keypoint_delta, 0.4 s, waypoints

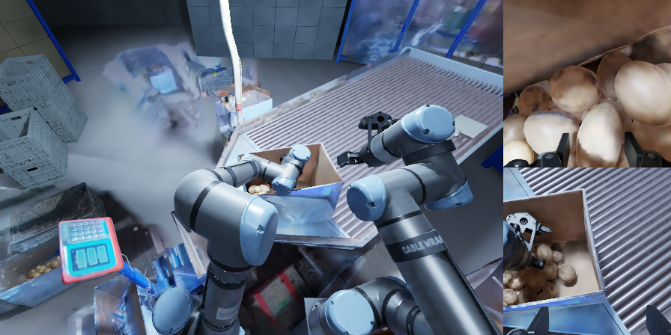R 328 523 483, -1 88 47, 100 1 0, 88. L 113 862 641, -20 96 19, 94 25 -25, 54. Camera 973, -1 74 67, 100 1 0

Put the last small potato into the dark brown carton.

L484449499482501466525503525
